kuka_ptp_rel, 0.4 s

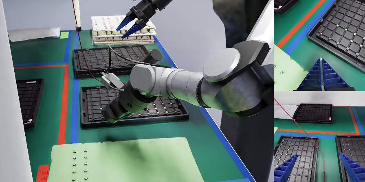R joints 34 -45 -33 -140 -61 50 -89, 328 -386 230, 81 11 -58, 12 -99 -2, 103. L joints -48 40 -67 -96 34 36 67, 409 -29 48, 41 -57 -71, -81 -58 0, 7. Camera 467 914 616, -14 -89 -44, -99 15 0

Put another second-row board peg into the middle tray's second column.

L: PTP_REL {A1 -5.41, A2 -7.25, A3 -3.82, A4 6.90, A5 4.81, A6 -1.66, A7 4.92}
L: GRIP(0.0)
